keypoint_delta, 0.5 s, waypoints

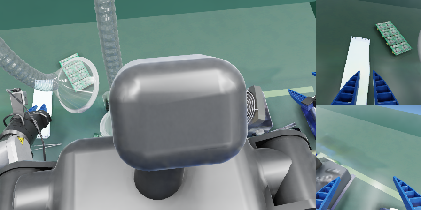R 467 949 504, -48 56 68, 81 0 58, 102. L -401 1038 459, 1 63 78, 98 -16 11, 24. Camera 1124, 0 91 41, 100 0 0

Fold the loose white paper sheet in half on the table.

L494470452504499501495500499
